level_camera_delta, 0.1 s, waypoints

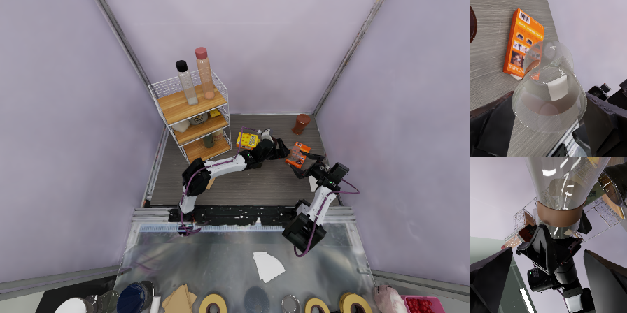R 301 732 390, -51 24 83, -40 78 -47, 86. L 235 753 449, 72 35 59, 61 -73 -31, 72. Camera 951, -2 87 49, 100 2 0

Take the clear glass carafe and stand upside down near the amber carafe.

R499507500497500502499 L500497499500501500459
